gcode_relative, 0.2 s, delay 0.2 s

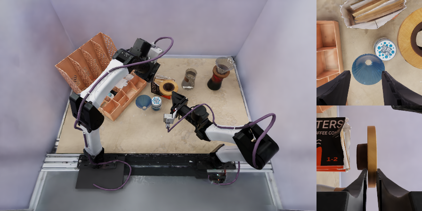R 299 -79 203, 68 73 -3, 5 -1 100, 12. L 374 47 252, 45 -37 -81, -63 -78 1, 45. Camera -187 4 955, 49 -1 -87, 0 -100 1

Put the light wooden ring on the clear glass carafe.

T1 G91 G1 X19.9 Y-19.3 Z-1.2 A-0.1 B-0.4 C0.9 S0.0
T2 G91 G1 X0.0 Y14.5 Z-26.2 A-2.6 B3.8 C1.1 S31.3
